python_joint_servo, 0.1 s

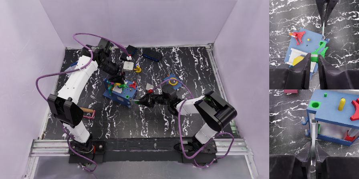R joints 37 94 28 50 -40 -9, 241 13 96, 19 96 -22, 98 -20 -3, 5. L joints -22 97 103 -81 43 70, 281 94 254, -8 -70 -71, -99 14 -3, 11. Camera -178 29 962, 50 1 -87, -1 -100 -1
right.servo_j([0.650, 1.643, 0.491, 0.868, -0.699, -0.151])
right.gripper.move(0.005)
left.servo_j([-0.381, 1.701, 1.805, -1.407, 0.743, 1.226])
left.gripper.move(0.011)

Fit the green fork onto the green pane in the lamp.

right.servo_j([0.648, 1.642, 0.492, 0.868, -0.695, -0.151])
right.gripper.move(0.000)
left.servo_j([-0.395, 1.672, 1.756, -1.421, 0.843, 1.260])
left.gripper.move(0.000)
